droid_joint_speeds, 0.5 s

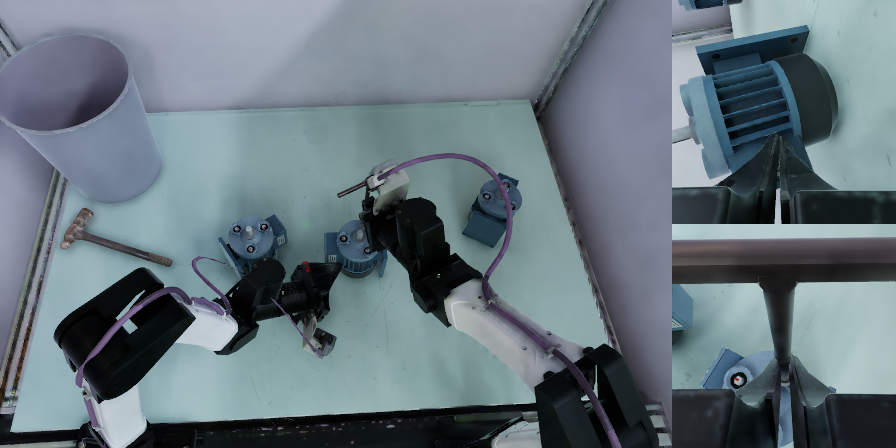R joints 30 88 51 15 -2 1, 390 -70 167, 79 49 -37, 53 -85 -1, 7. L joints -41 110 35 51 24 100, 321 -23 63, 37 -86 -35, -14 33 -94, 2. Camera -41 -21 926, 47 0 -88, 4 -100 2

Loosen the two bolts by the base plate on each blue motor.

[0.00, 0.03, 0.00, -0.01, -0.01, -0.01, 1.00, 0.00, 0.00, 0.00, 0.00, 0.00, 0.00, 0.98]
